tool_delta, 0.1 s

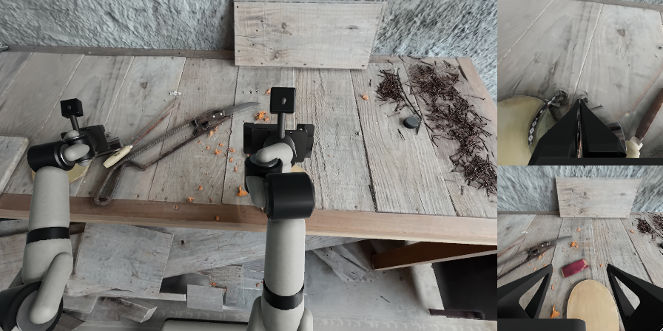R 52 436 334, 4 50 87, 100 0 -5, 89. L -459 594 438, -17 66 73, 98 0 22, 2. Base. Camera 624, -2 88 48, 100 2 0

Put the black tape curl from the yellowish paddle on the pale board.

R500500500500500500499 L501504499499500500498
